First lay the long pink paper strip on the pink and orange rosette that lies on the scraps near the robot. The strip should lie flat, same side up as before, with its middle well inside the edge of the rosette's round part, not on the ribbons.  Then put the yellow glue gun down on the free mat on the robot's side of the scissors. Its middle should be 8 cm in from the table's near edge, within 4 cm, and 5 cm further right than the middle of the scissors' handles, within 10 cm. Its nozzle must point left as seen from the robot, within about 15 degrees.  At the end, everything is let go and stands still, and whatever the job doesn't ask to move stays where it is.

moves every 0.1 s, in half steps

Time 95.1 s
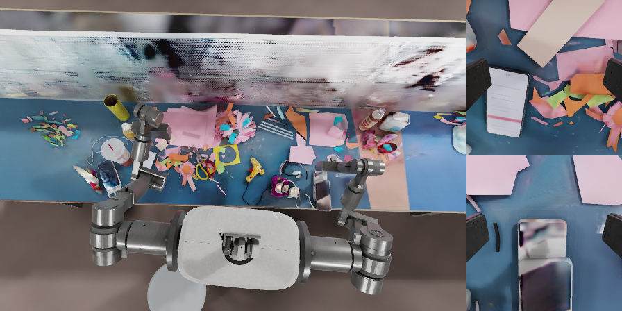C571 R618804337502597525600500491094e627788272 L403802373497600498600503494094e395774320

L517500509500482500490
L525502516500464502490
R496502500 L544500526502448500480
L553502531502436500482
L557502533502432502477
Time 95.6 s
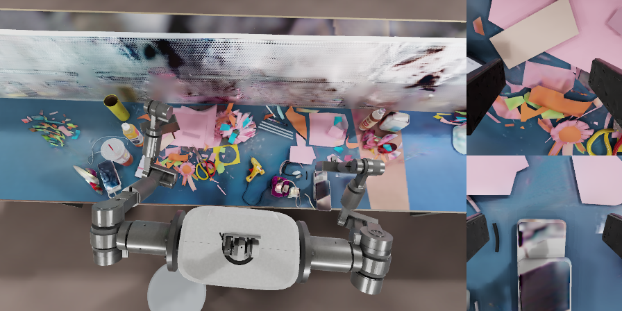C571 R618804337502597525600500491094e628788272 L415803379498600497592503538063e409772322

L559502533502432502482
L561506535502432500477
L559510535502432500481e555480507
L557514533502432500493e545482506
L555518533502434500500
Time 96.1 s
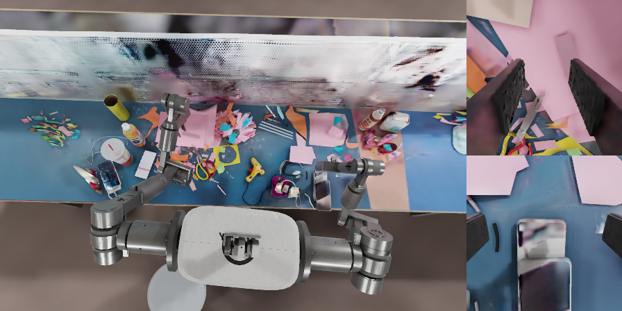C571 R618804337502597525600500491094e628788272 L432805388501600499550501587035e427767324

L542520524502446502500
L530520519502458502500
L513514509500478500500e490500503
L496506500e474506506
L486504499
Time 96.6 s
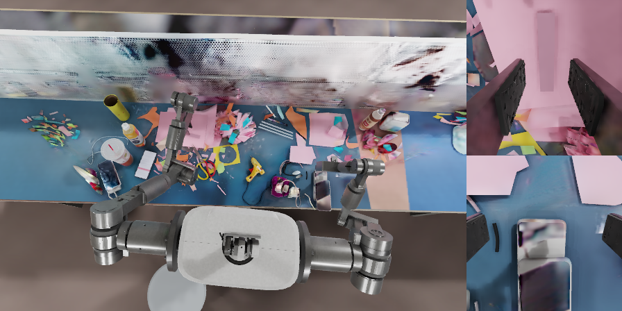C571 R618804337502597525600500491094e628788272 L440807392502600500527499596034e432765325

L490502501
L490504499
L490504499
L494502501
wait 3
L502514500
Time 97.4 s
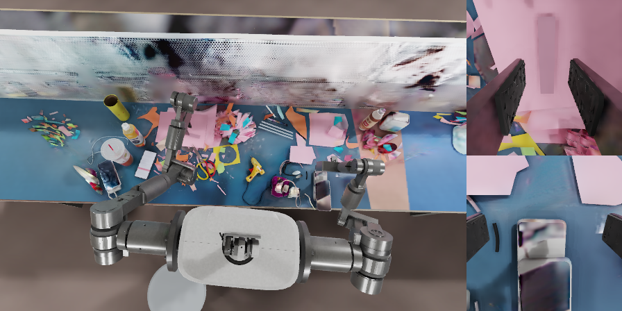C571 R618804337502597525600500491094e628788272 L439807392501600500527499596034e431765324

L506530499
L510550497500498500500
L510564497e465528485
L504552498e455522494
L496536498
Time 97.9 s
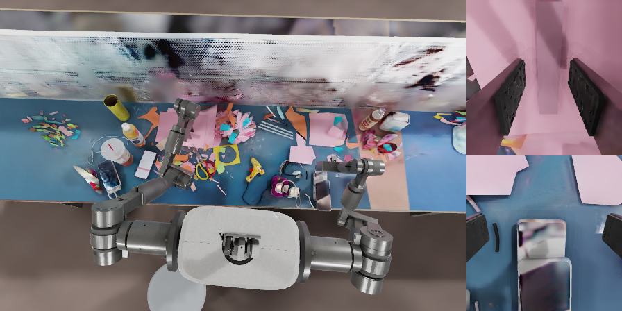C571 R618804337502597525600500491094e628788272 L440820391501600500525500597034e426770322

L500522500
L500516500
L500508498e476504504
Le476502506
L498502500500500500475
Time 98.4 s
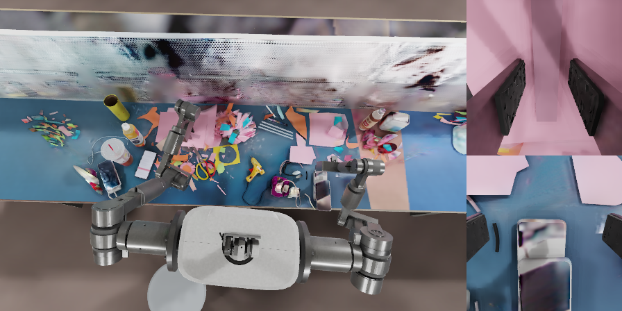C571 R618804337502597525600500491094e628788272 L441822392501600501525499597027e423771322

L500502500500498500475
L500502500500498500491
L500500500500500500492
L500500500500500500492
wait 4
L500486498
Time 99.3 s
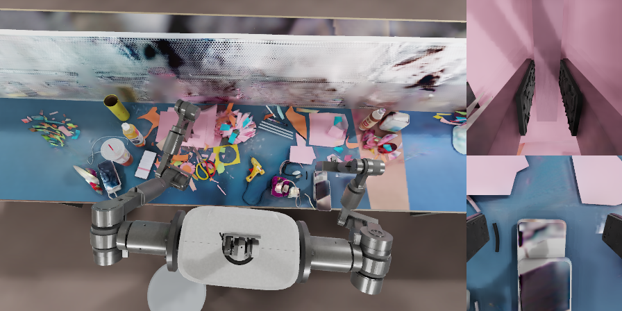C571 R618804337502597525600500491094e628788272 L441822392501600501525499597018e422771322

L500470498
L500452472498516500490
L497442446498534500490e468512497
L494468426498552498490e448528482
L491492420498564498490
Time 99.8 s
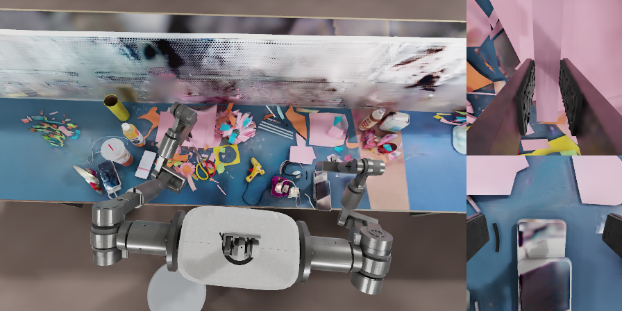C571 R618804337502597525600500491094e628788272 L440812379502600499553500585018e417774320

L493502418498566498490
L493502422498568498490
L493502420498566498490
L493502416498568498490
L492504408498554498490
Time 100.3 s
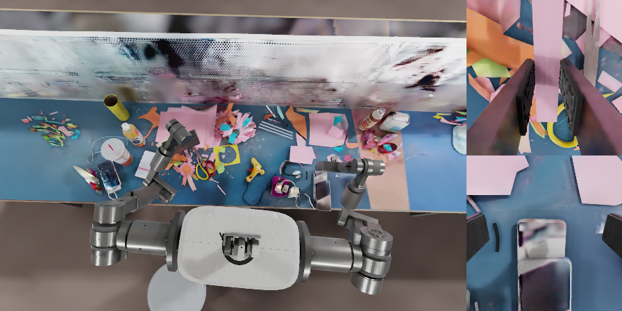C571 R618804337502597525600500491094e628788272 L438812358502600497592499538018e407782311

L491506402498538500490
L493506424498518500490
L496506450e650532407
L502504474
L508502481e562504471
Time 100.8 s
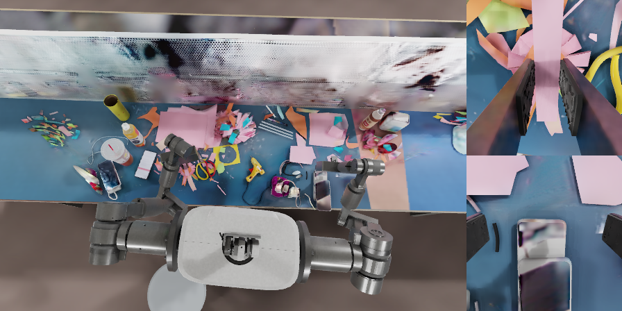C571 R618804337502597525600500491094e628788272 L437814343502600495597500526019e421789295

hold
hold
hold
L500516498
L501532494
L501530492
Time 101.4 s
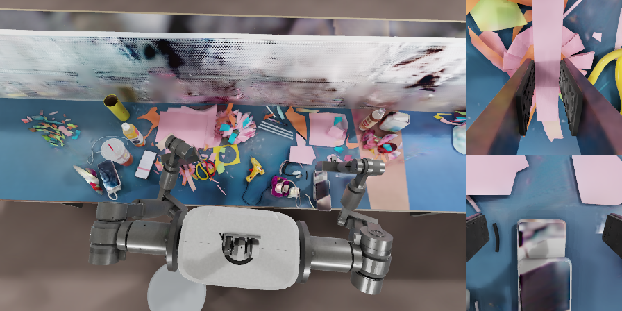C571 R618804337502597525600500491094e628788272 L438817342502600495597499526019e421790292

L499524492
L500512496500502500516
L500502500500502500516
L500500502500500500506
hold
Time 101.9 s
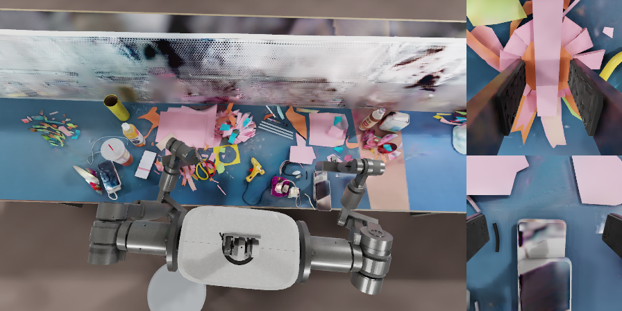C571 R618804337502597525600500491094e627787273 L437820341502600495597499526034e420790291

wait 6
R484492501500496500500 L499482506
R468484503500492500500 L497466512
R438474507500486500491 L489442537502500500516
R413466512500480500491 L479424558502500500516
R387464516500474500487 L471428577500500500535e478450596
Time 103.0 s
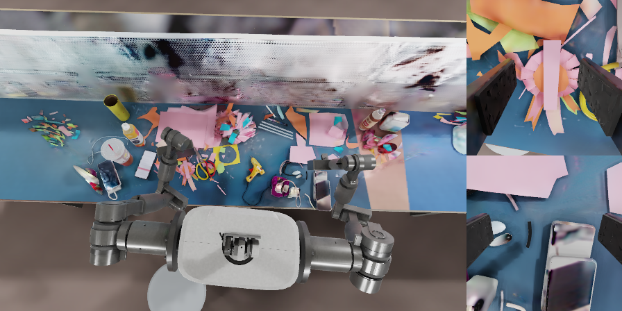C571 R602798339499597524600500504083e620785282 L434807350501600495597500526059e420785303

R369466518500470500489e440476570 L464438590500500500531e464446597
R361476518500470500487e437478560 L468456569502500500525
R365486516500470498490 L482472544502500500513
R363492516500470500487 L492488521
R359500516500470500489 L497496506
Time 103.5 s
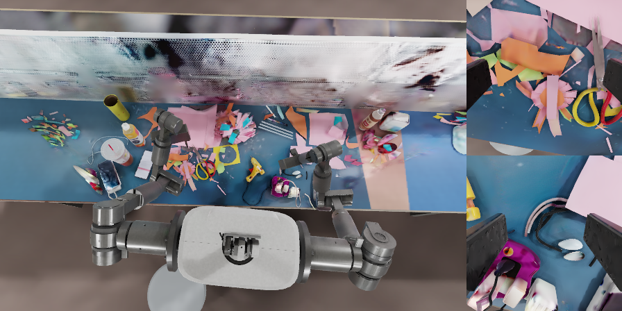C571 R566794344493597522595500531061e601781294 L428798363501600496597500526093e416776318

R361512516500468500494 L500498502e482498506
R365522516500468500500 Le480500506
R381528512500474500500
R397532511500478500500
R426528508500482500500
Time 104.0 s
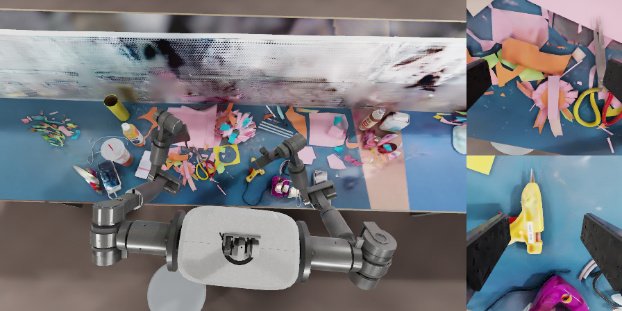C571 R535801347487597520584500554057e585779296 L428798363501600496597500526093e413776318

R456520504500488500500e493494507
R480510502e503496508 Le484498503
R496502500 Le484500503
hold
hold
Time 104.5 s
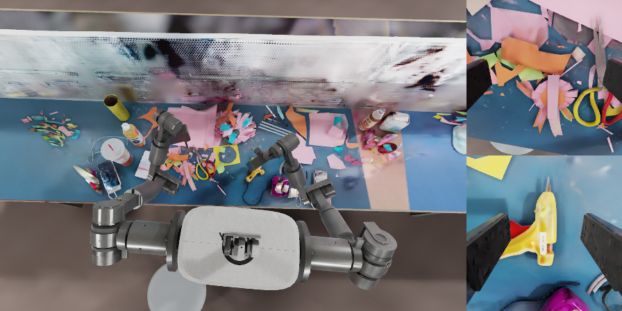C571 R531803348487597519582500557057e584778296 L428799363501600495597500526093e412776318

hold
R499512506
R495524508
R493546513
R491564515
R495564508
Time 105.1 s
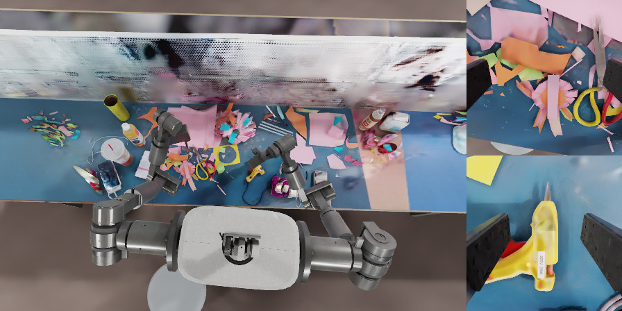C571 R529813351486597520582500557057e585781294 L428799363501600495597500526093e412776318

R498556502
R500538500
R500524500e514504497
R500512500500500500460e512500503
R502504500500500500460
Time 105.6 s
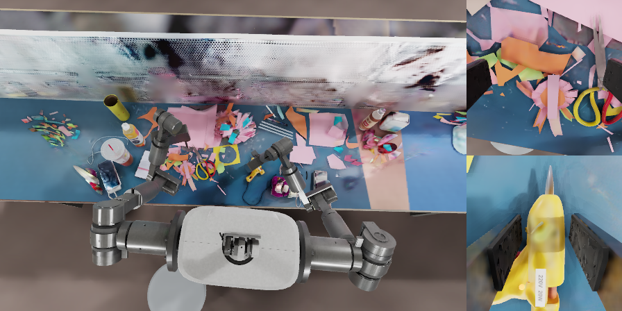C571 R529821351487597519582500557034e588783291 L428799363501600495597500526093e412776318

R500500500500500500477
R500500500500500500486
R500500500500500500486
R500500498500500500486
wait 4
R500488500
R500476500
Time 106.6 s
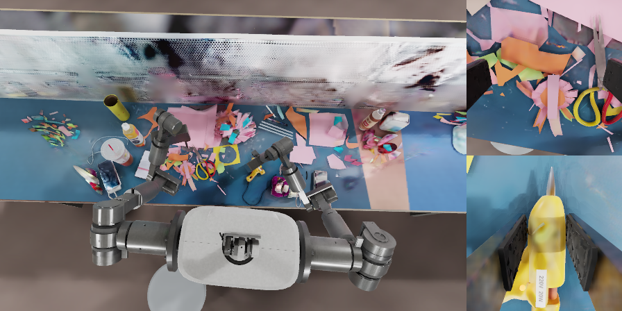C571 R529820351487597519582500557030e587782291 L428799363501600495597500526093e412776318

R483458491500494500490
R464444481500488500490
R433462468500476500490
R412486454500464500490
R403496448500454500490
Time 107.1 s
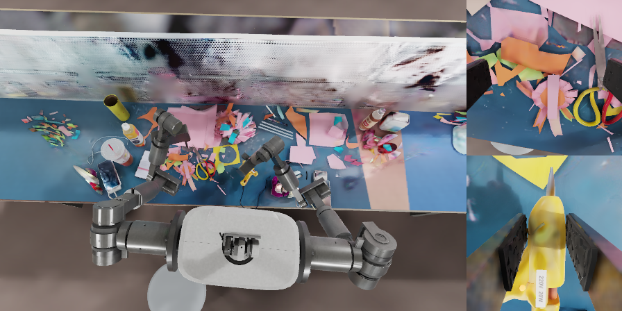C571 R514811343484597516568500573030e579778295 L428799363501600495597500526093e412776318

R403498448500450500490e467480517
R403498448500448500490e468476521
R405498448502446500490
R405496448500452502490
R403498448500454500490
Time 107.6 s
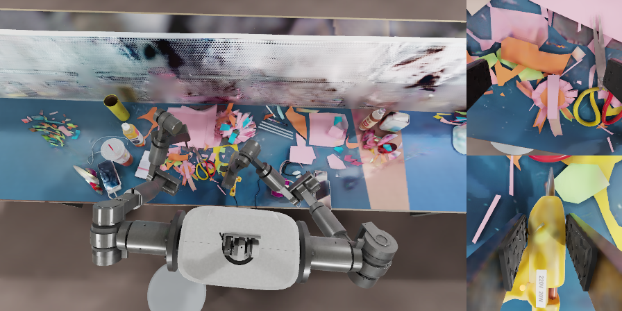C571 R488811329478597506526500596030e568773298 L428799363501600495597500526093e412776318

R407508452500464500490e448470507
R414520453500474500490e454476500
R445532471500486500490
R477544486
R492536495
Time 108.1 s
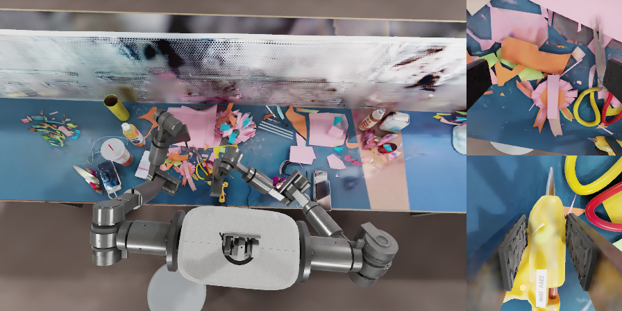C571 R473819321477597502510500599030e559769297 L428799363501600495597500526093e412776318

R498522498
R500510500
Re507498507
Re507498507
hold
